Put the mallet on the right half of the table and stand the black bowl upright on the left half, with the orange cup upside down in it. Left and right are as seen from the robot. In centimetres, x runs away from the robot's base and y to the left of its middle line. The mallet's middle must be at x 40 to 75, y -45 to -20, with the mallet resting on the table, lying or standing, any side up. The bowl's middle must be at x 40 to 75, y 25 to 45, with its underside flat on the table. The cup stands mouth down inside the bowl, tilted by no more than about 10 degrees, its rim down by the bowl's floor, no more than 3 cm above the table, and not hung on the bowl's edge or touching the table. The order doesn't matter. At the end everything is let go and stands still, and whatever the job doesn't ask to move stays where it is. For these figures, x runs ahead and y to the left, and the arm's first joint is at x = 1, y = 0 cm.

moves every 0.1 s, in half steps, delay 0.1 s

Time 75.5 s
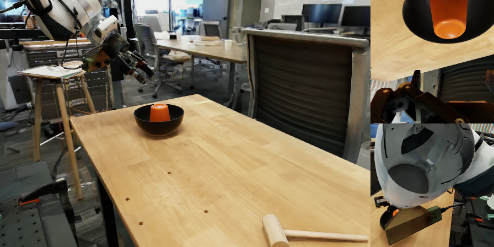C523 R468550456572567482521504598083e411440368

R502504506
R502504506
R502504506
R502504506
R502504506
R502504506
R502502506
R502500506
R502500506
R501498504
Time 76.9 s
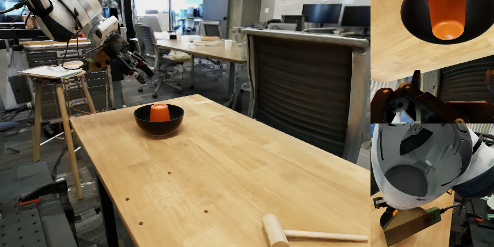C523 R468550457572567482521504598083e411440368

hold
hold
hold
hold
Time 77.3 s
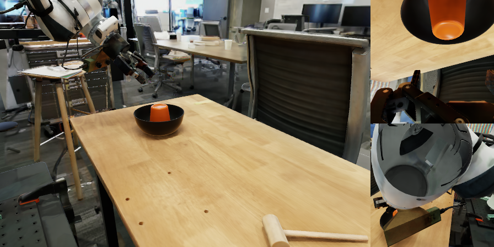C523 R468550457572567482521504598083e411440368

hold
hold
hold
hold
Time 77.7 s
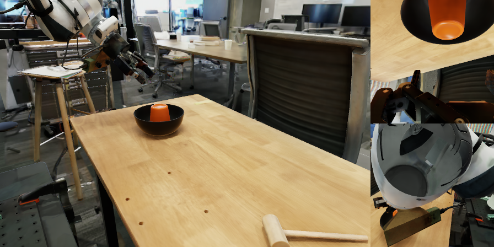C523 R468550457572567482521504598083e411440368

hold
hold
hold
hold
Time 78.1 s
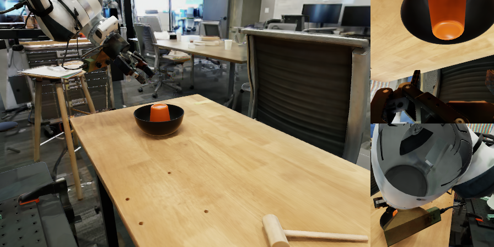C523 R468550457572567482521504598083e411440368

done
